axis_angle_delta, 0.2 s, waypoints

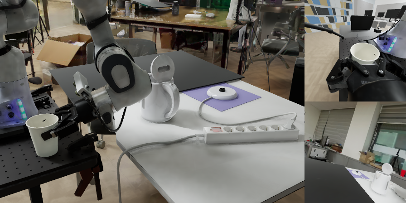R 33 -232 76, -91 25 -34, 26 96 1, 82. Camera -125 -1071 525, 49 77 -41, 84 -54 0

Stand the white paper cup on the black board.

position: 0.0 0.0 1.3; rotation: 0.90 0.21 0.38 0.1; gripper: 8.3
